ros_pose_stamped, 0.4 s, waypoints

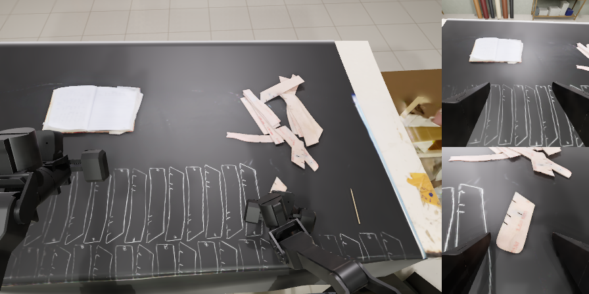R 307 -222 15, 71 -16 -69, -23 -97 -1, 86. L 348 265 281, 76 -1 -65, 0 -100 1, 86. Camera 6 -43 851, 52 -2 -85, -5 -100 0
right_pose: {position: {x: 0.3069, y: -0.2224, z: 0.0148}, orientation: {x: 0.912, y: -0.110, z: 0.393, w: 0.041}}
right_gripper: {position: 0.0860}
left_pose: {position: {x: 0.3484, y: 0.2653, z: 0.2814}, orientation: {x: 0.908, y: 0.000, z: 0.420, w: 0.005}}
left_gripper: {position: 0.0860}

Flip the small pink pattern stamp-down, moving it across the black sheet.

right_pose: {position: {x: 0.3065, y: -0.2236, z: 0.0135}, orientation: {x: 0.912, y: -0.112, z: 0.391, w: 0.046}}
right_gripper: {position: 0.0741}
